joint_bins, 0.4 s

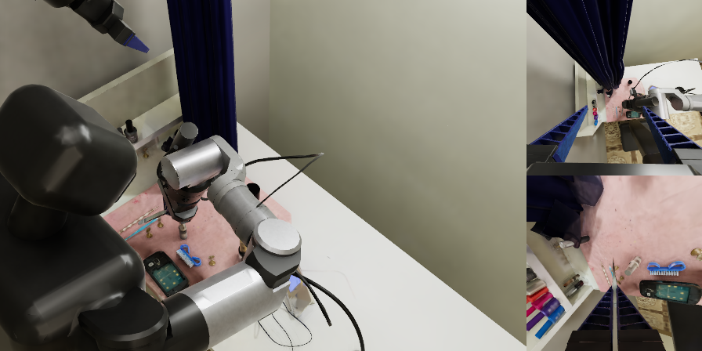R joints -81 -19 68 -86 -77 65 7, 315 162 94, 2 42 -91, -29 -87 -41, 7. L joints 16 129 83 -103 118 96 46, 344 219 539, 58 -9 -81, -15 -99 0, 103. Camera -113 -574 1208, 45 45 -77, 71 -70 0

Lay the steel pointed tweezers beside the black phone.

134 145 137 157 112 129 61 0 128 128 128 128 128 128 128 255
